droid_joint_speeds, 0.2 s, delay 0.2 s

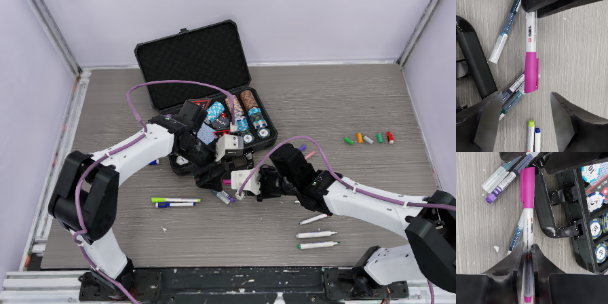R joints 44 78 39 -1 -15 -50, 247 -37 95, 34 70 -63, 88 0 47, 9. L joints -29 100 69 -42 41 48, 259 52 93, -14 -68 -72, -98 -2 21, 51. Camera -159 8 951, 50 2 -86, -1 -100 -3

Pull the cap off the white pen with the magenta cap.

[0.00, 0.00, 0.01, -0.01, 0.00, 0.00, 1.00, -0.01, 0.01, 0.00, 0.02, -0.01, -0.01, 0.39]
